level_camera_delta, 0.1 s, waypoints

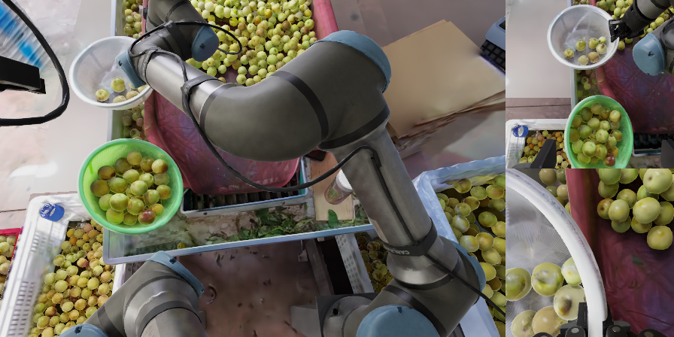R -295 724 631, -37 93 3, 93 36 12, 13. L -346 353 279, 0 88 47, 100 -3 6, 88. Camera 915, 0 92 40, 100 0 0

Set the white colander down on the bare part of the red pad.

R499494501501500501487
